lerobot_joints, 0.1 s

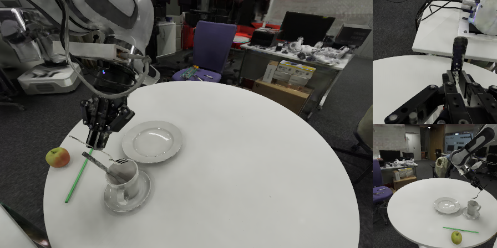R joints 13 10 -22 -120 -14 85 -15, 348 -128 265, -72 -17 -67, -18 98 -6, 14. Camera 238 -402 511, 68 37 -63, 50 -87 3
{"j1.pos": 12.7, "j2.pos": 9.6, "j3.pos": -21.9, "j4.pos": -120.0, "j5.pos": -14.2, "j6.pos": 85.0, "j7.pos": -15.2, "grip.pos": 16}

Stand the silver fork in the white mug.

{"j1.pos": 12.6, "j2.pos": 11.0, "j3.pos": -21.7, "j4.pos": -120.0, "j5.pos": -15.6, "j6.pos": 80.7, "j7.pos": -19.9, "grip.pos": 0}
